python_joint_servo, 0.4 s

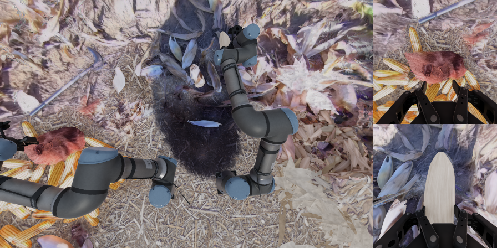R joints -88 -136 -59 -61 96 -2, 854 -281 122, 25 11 -96, 9 -99 -9, 73. L joints -16 -121 -63 -86 90 54, 317 860 224, 0 0 -100, 34 -94 0, 74. Camera 214 93 1144, 17 -6 -98, -8 -100 4
right.servo_j([-1.533, -2.371, -1.026, -1.059, 1.671, -0.029])
right.gripper.move(0.073)
left.servo_j([-0.273, -2.116, -1.095, -1.502, 1.574, 0.946])
left.gripper.move(0.074)

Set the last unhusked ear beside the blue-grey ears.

right.servo_j([-1.526, -2.457, -0.926, -1.079, 1.684, -0.095])
right.gripper.move(0.033)
